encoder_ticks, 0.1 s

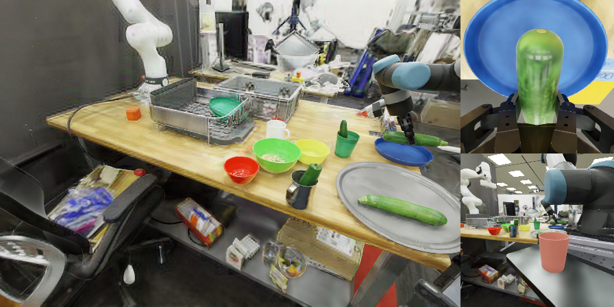R joints -218 -44 87 -121 -122 -70, 512 -402 72, -46 -32 -83, 57 -82 -1, 39. Camera 181 519 454, 74 -39 -54, -46 -89 2
-435,1548,3034,670,656,1252,39

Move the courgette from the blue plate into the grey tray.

-437,1515,3037,693,656,1250,0
